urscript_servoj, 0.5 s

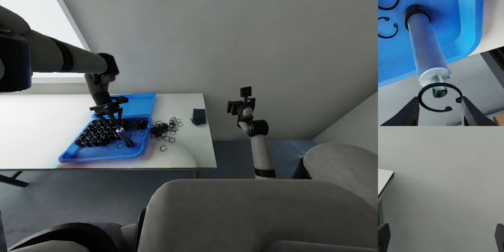R joints 13 12 0 -141 -2 41 -2, 592 -210 149, 99 -1 -11, 1 -99 16, 89. L joints -95 42 -103 -56 36 76 -93, 396 385 157, -38 -20 -90, -12 -96 26, 35. Torso joints 478. Base. Camera 64 59 478, 71 1 -71, 0 -100 -1
servoj([0.2354, 0.2071, 0.0078, -2.4582, -0.0370, 0.7162, -0.0301]) # right
rq_move(3) # right
servoj([-1.6596, 0.7323, -1.8013, -0.9857, 0.6211, 1.3306, -1.6235]) # left
rq_move(156) # left
set_torso([0.478])
set_base([0.000, 0.000, 0.0000])

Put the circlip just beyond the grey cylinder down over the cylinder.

servoj([-1.6597, 0.6928, -1.8752, -0.9319, 0.7667, 1.2877, -1.5380]) # left
rq_move(163) # left
